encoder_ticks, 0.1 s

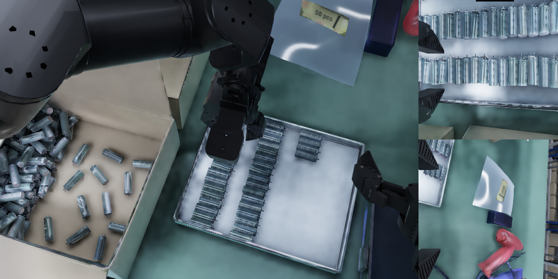R joints 3 -14 -8 -146 -33 83 -10, 480 -221 161, 79 15 -59, 19 -98 0, 108. L joints 86 175 54 -50 -14 -39 -48, 529 43 29, 17 -1 -99, 4 100 0, 55. Camera 131 -21 783, 43 12 -89, 27 -96 0
2077,1887,1954,392,1673,2987,1937,108,3027,4039,2659,1474,1894,1608,1507,55

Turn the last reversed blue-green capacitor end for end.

2077,1887,1954,392,1673,2987,1937,108,3003,4022,2666,1435,1907,1616,1487,55
